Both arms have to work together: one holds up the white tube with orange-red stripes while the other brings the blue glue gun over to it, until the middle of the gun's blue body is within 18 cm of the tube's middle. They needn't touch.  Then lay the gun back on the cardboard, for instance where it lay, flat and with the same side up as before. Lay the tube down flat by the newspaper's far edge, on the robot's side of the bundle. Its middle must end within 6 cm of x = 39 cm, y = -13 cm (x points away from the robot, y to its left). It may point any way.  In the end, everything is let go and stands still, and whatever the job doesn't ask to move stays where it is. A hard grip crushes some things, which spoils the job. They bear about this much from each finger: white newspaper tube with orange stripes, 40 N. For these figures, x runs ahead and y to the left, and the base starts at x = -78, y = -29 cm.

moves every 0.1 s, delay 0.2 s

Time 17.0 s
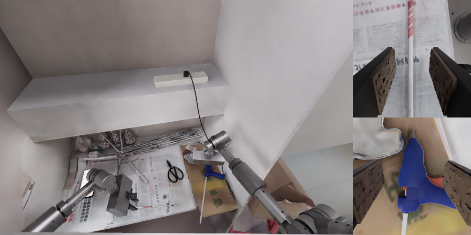C542 R545706383517593531598488482056e578619282 L451712331534594501504499400031e389625248 E500543

hold
hold
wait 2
R500503502 L502504501
R501506503 L504508501
R501506503 L504508501
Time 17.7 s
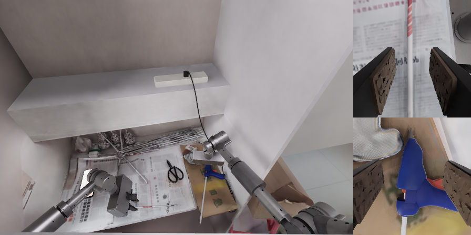C542 R546707383518593531598487482056e578619283 L451714331534594501504499400031e389625249 E500543

R501505502500500501500 L503507501
R501504501 L502505501
R501505502 L502504501
R501505502 L502505501
R501504502500500501500 L502505501
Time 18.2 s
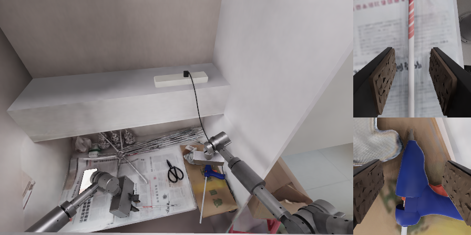C542 R547710384517593531598488482056e578618284 L453718331534594501504499400031e390625250 E500543

R501504502 L502504501
R501504501 L502503501
R501504501501500501500 L502503501
R501503501 L502504501
R501503501 L501503500e495499503
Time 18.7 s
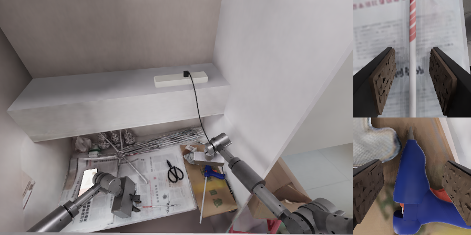C542 R547712386516593532598489482056e579618285 L454720332534594501504499400031e391626251 E500543

R501503501 Le494499502
R500503502
R500503502
R500503502500500501500
R501504501
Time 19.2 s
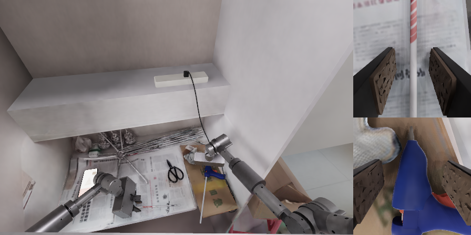C542 R547714386516593532598490482056e579618286 L454720332534594501504499400031e390625252 E500543

R501504501
R501503501
R500501501500500501460 L500500500501500500475
R500500500500500501460 L500500500501500500475
R500500500500500500463 L500500500500500500492
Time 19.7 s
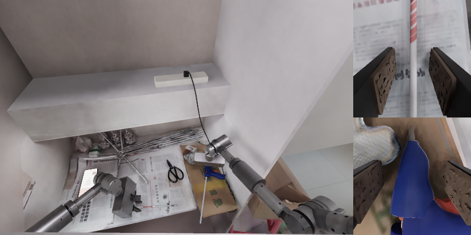C542 R547716387515593532598491482046e579618286 L454720332534594501504500400023e390625252 E500543

R500500500500500500466
R500500500500500500466
R500500500500500500466
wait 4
L500494500
L500488500
L500486500
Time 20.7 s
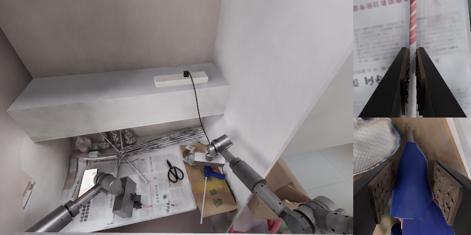C542 R547716387514594532598492481035e579618286 L454720332534594501504500400005e390625252 E500543

L500489499
L500489503
L501488506501499501500
L501488507502499501500
L501488507
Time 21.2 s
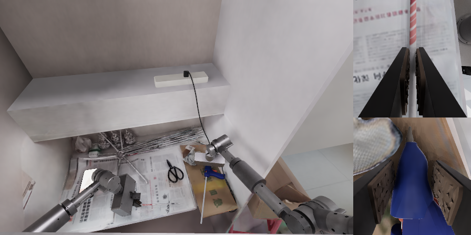C542 R547716387514594532598492481035e579618286 L454713333534594502504500400005e389625251 E500543

L501487507502500500500
L501487508
L501492504
R499497499 L501496507502499500500
R499493499 L502497512503499500500
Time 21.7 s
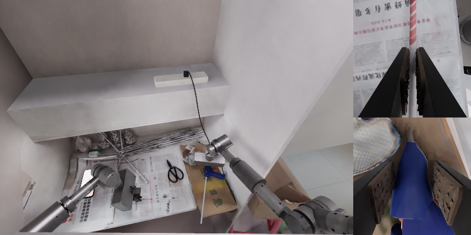C542 R547716387514594532598492481035e579618286 L455708336534594504504503400005e389625252 E500543

R499492500 L503497514503499500500
R499493500 L503496515504499500500
R499493500 L502497515504499501500
R499493499 L502497514503499501500
R499492499 L503496514503499500500
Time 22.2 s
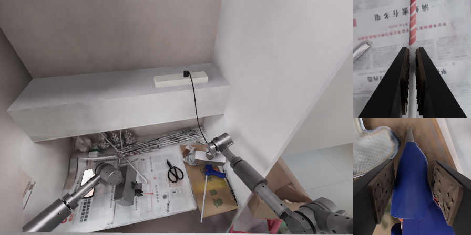C542 R548712387514593533598492481035e580618285 L456706343533594511506510401005e390626254 E500543

R499495500 L502497509
R499495497 L502498509502499500500
R499493494 L502499512503499500500
R498492493 L503498514503499500500
R498493494 L502498514503499501500
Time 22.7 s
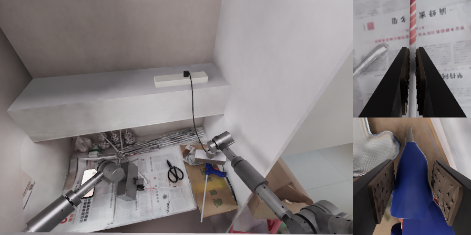C542 R548709386514593533598492481035e580619283 L458705349533593516507514401005e391626257 E500543

R498493494 L503497514503499501500
R499492493 L503497514503499500500
R499492493 L503497515504499500500e498499508
R499495496 L501499509
R497496495500499500490 L501499509502500500500
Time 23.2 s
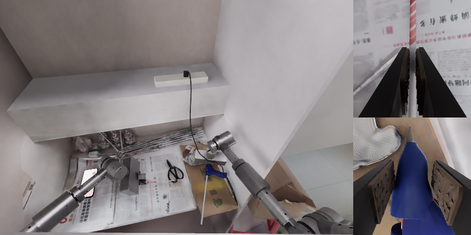C542 R547705383514593533598492481035e580620279 L459704357532592522509520403005e392626260 E500543

R496495493500498500490 L502498512503499500500
R495495492500498501490 L503497514503499501500
R495494493500498501490 L503498514503499501500
R495494492499498501490 L503498515504499500500
R496494492499498501490 L502498514503499500500
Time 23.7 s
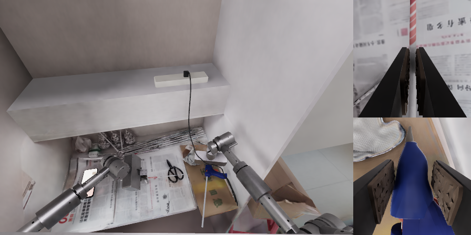C542 R545702380513593533598492483035e580621276 L460703362530592526510525404005e392625263 E500543

R496494492500498501490 L503498514503499500500
R497497495 L502498510
R495498497500497500490 L503498509502500500500
R493498498500496501490 L504498512503499500500
R492498497500496502490 L504497514503499501500
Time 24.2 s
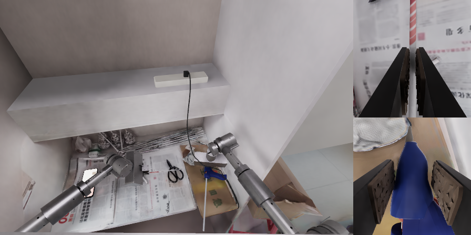C542 R543700377510594533599493488035e581622273 L461703369530590532511530405005e394625266 E500543

R493498497500495502490 L504497513503499501500
R492498497499495501490e506501501 L505497514503499500500
R492498497499496501490e506501502 L504498514503500500500
R493497498500496502490 L504497515503500500500
R496499499500497501490 L503498509
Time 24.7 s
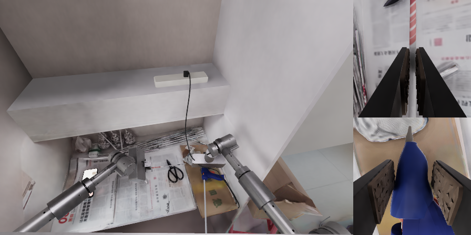C542 R538699375505594533600496496035e581623272 L463702375529588537512535407005e395625269 E500543

R495500499500497501490 L506498507502499500500
R493499499500496502490 L509498508
R492499498500495502490 L512497509502500500500e502497511
R493499499500495501490 L512497510502499500500e501497511
R493499499500496501490 L510498510502499501500
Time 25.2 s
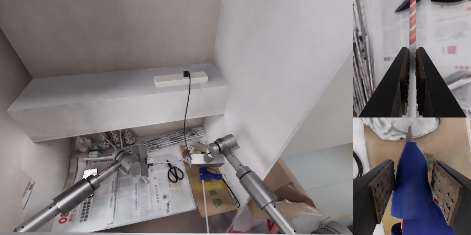C542 R534698374499594533600499504035e583623272 L467701381528587541513539409005e398624273 E500543

R493500499500496502490 L511497510502500500500
R492499499499495502490 L511497509502500500500
R492499499499495502490 L512497507
R492499499500495502490 L514497504
R492499499500495501490 L514498502
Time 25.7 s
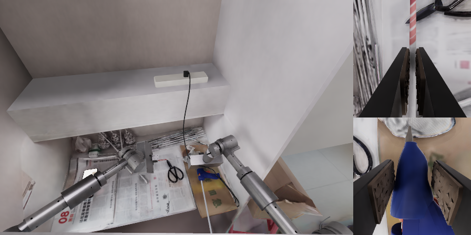C542 R531698373494595532599502512035e583623272 L472700385527586544514541410005e400623277 E500543

R493499499500496501490 L513498502
R493499499500496502490 L511498502e500497509
R494499499500496501490 L510498502e499497509
R495499499500497501490 L508499502
R495500499500497501490 L508499502
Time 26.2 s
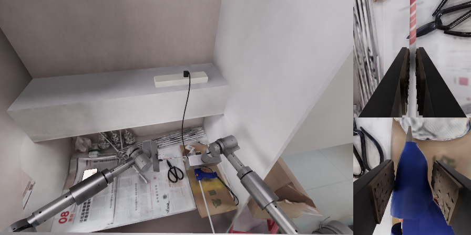C542 R527698373489594531598505521035e584623272 L479699386527586544514541410005e404622281 E500543

R497500500 L506499501
R496499500500498501490 L505499501
R494499499500496501490 L505499501
R495499499500496501490 L505499501e497497507
R495499500499497501490 L505499501e496497507
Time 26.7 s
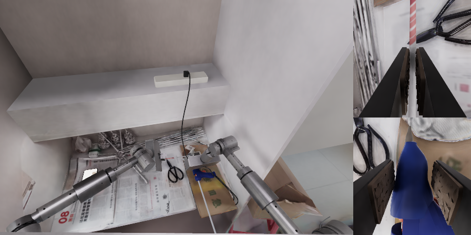C542 R524698372486594531596506526035e584623272 L482699387527586544514542410005e405621283 E500543

R495499500499497501490 L503499502
R495499500500497501490 L504499501
R496499499500498501490 L504499500
R496499499500498501490 L504499501
R496500500500497501490 L504499501
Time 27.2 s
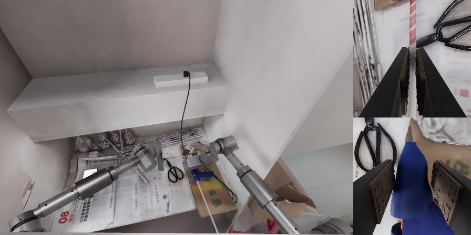C542 R522698372483594529595508531035e584623273 L484699387527586544514542410005e405620285 E500543

R497500500 L504499500
R497499500500498501490 Le495498505
R496499499500497501490 Le493498506
R495499499 L498499501
R495499500500498501490
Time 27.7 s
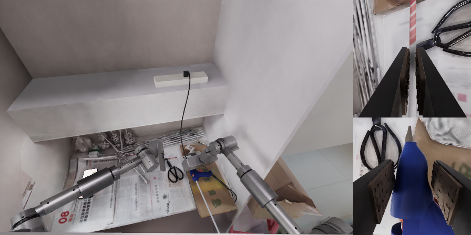C542 R520698372479594528593510535035e584623274 L485699387527586544514541410005e405620286 E500543

R496499500500497501490
hold
hold
hold
hold
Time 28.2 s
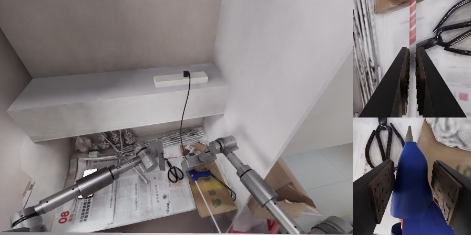C542 R518697372478594527592511538035e584623274 L485699387527586544514542410005e404619287 E500543

R503500501500502500490 L495502503
R506501501500504499490 L490504506
R507501501500505498490 L488504507
R505500501500503499490 L491503504
R505500501501503499490 L491503505
R507501501501505498490 L489504506
R508502501500505498490 L488505506
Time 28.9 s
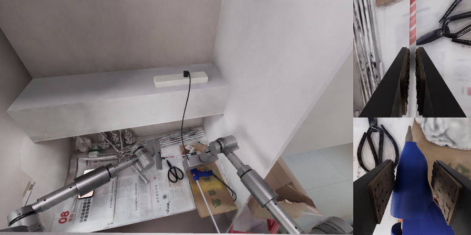C542 R522698373482594530595508531035e584623274 L481700390527585544514542410005e402619288 E500543

R507501501500504499490 L488504506
R507501501500505499490 L488504507
R507501501500505498490 L488505507
R505500501500503498490 L490503505
R505500501500503499490 L491503505
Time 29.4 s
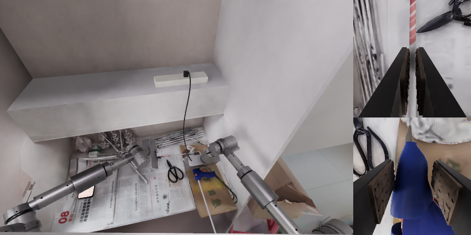C542 R525698373487594531597506523035e584623273 L475703393527586544514542410005e400619289 E500543

R507501501500505499490 L489504507
R508501501500505498490 L488505507
R507501501500504498490 L488504507
R507501501501505499490 L489504507
R507501501501505499490 L488505507
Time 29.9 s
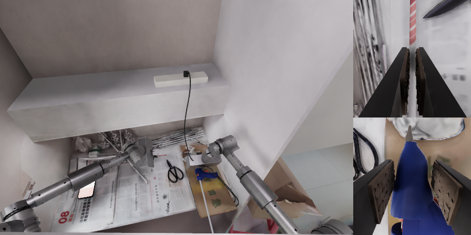C542 R529699374493594532599503515035e583623272 L469706397527586544514542410005e397618291 E500543

R507501501500504498490 L488505506
R508501501500505498490 L490505507
R508501502500505498490 L491506508501500499500
R508501502500505498490 L491507509
R508501502500505498490 L491508508
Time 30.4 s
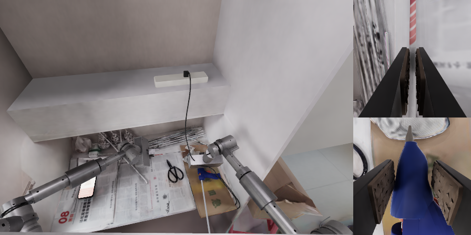C542 R534700375499594533600499506035e583623272 L463708400528585544514542410005e396617293 E500543

R508502501500505498490 L492506509
R508501502501505499490 L492506509
R505501501501504499490 L495504506
R507502503500504498490 L497504504
R510504505500506498490 L497506505
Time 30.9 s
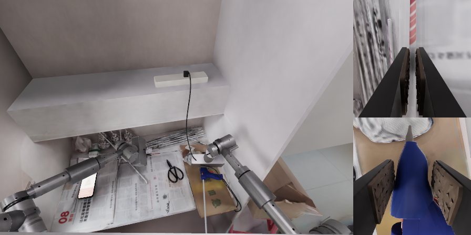C542 R538700376505594534600497496035e582623273 L459713404528585545514542410005e396616296 E500543

R512504506500507498490 L498506506
R512504506500507498490 L499506506
R511504506501506498490 L499505505
R508506508501503498490 L499504503
R506507509 L499504502
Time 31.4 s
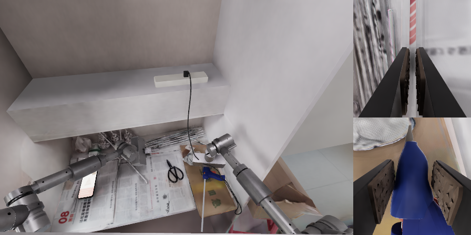C542 R543703378512594533599493485035e581622276 L457716407528585545514542411005e397614299 E500543

R505507510500501500490 L500504502
R505507510 L500504502
R504506509500501500490 L500503502
R504506508 L500502501
R503505507500501499490 L501502501
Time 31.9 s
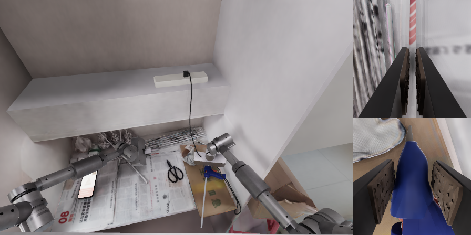C542 R545707382513594533598492483035e581620280 L457718408528585545514542411005e399613300 E500543

R503504506 L501502501
R502504504
R502505503
R502505503
R501504503
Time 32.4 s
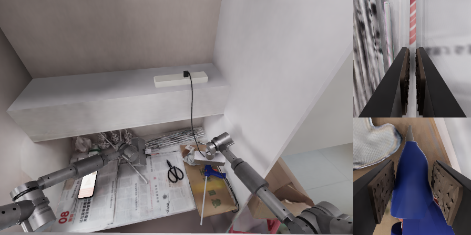C542 R547710385514593533598491482035e581619283 L457719408528585545514542411005e400613301 E500543

R501504503
R501504503
R501503502
R500502501
R500503501
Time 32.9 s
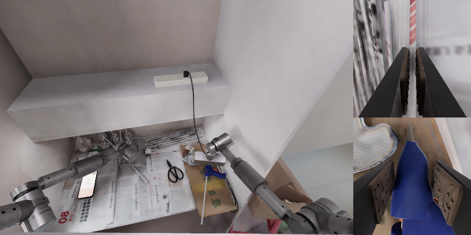C542 R547712386514593532598491482035e581619285 L457719408528585545514542411005e400613301 E500543

R501504500
R501504500
R500504500
R500503500
R500503500
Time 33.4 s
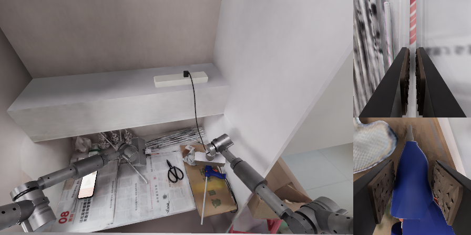C542 R548714386514594532598491482035e580618286 L457719408528585545514542411005e400613301 E500543

R501504500
R501504501
hold
hold
hold
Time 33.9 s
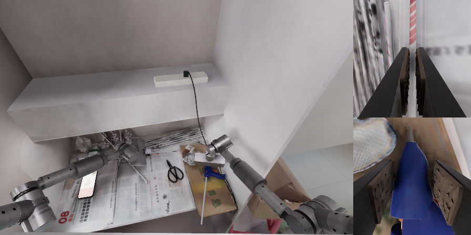C542 R547716387514594532598491482035e580618286 L457719408528585545514542411005e400613301 E500543

hold
hold
R500500500500500500518 L500500500500500500510
R500500499500500500518 L500500500500500500510
R500499500500500500512
hold
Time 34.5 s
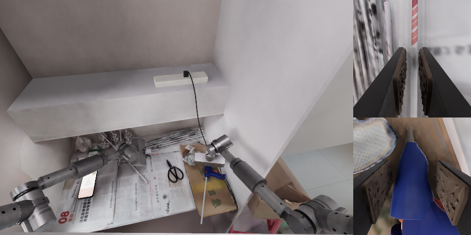C542 R548716387514593533598491482052e580618286 L457719408528585545514542411015e400613301 E500543

hold
hold
R499495498 L500494498500500500531
R498491496 L500489495500500500531
R498490496 L501487494500500500513
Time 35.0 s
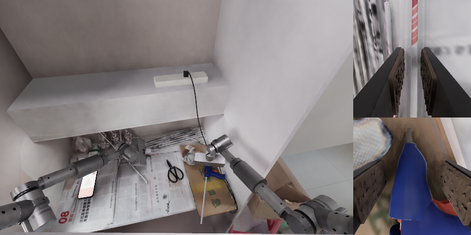C542 R548715387514593533598492481052e580618286 L458717408528585545514543411032e399613300 E500543

R499490496 L499489493
R499493498 L499492496
R499493496 L501493496
R497490495500500501500 L504490495
R496489495 L505489494
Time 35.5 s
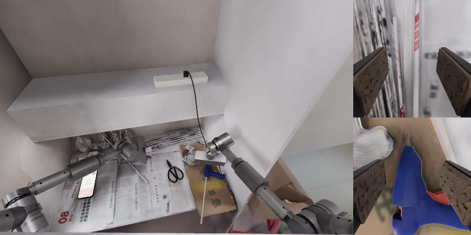C542 R548710385514593533598492481052e581619283 L458712406528585545515542411046e396615297 E500543

R497490494 L505488494
R496490494500500501500 L505489493
R497490494 L505489494
R497489494499500501500 L504489494
R498493496 L503493496
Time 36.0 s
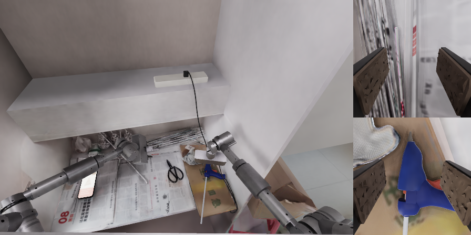C542 R546704383513593533598493481052e581621280 L462706403528585545514542411046e394617294 E500543

R496494496500500502500 L502496497
R495493494 L502495498
R495493494500500502500 L502495498
R495493494 L502495498
R496494495499500501500 L502496498
